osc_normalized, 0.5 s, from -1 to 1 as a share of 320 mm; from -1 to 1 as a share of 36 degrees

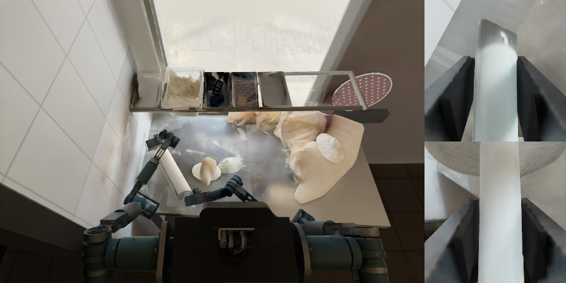R 292 176 111, 10 64 -76, 35 -74 -58, 25. L 647 386 54, 29 32 -90, 48 -86 -15, 25. Camera -110 39 1322, 53 2 -85, 0 -100 -2

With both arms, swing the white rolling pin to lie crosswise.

[0.131, -0.147, 0.166, -0.383, -0.101, 0.270, 1.00, 0.019, -0.016, 0.062, -0.374, -0.100, 0.285, 1.00]
